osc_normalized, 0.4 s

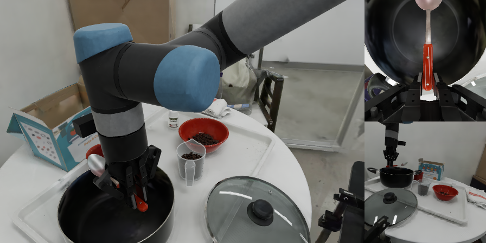R 547 173 160, -9 1 -100, -17 -99 0, 16. Camera 288 400 544, 47 -69 -55, -83 -56 0

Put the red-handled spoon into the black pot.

[-0.004, 0.004, -0.131, 0.000, 0.000, 0.000, 1.00]
